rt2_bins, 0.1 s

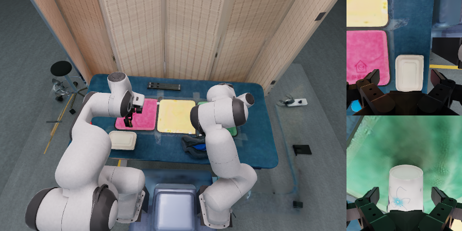R 566 -324 48, 28 25 -93, -66 75 0, 85. L 330 241 302, 1 -1 -100, -100 0 -1, 85. Camera -177 6 1170, 53 1 -85, 5 -100 2

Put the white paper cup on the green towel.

0 126 126 144 128 128 128 0 128 128 128 128 128 128 0
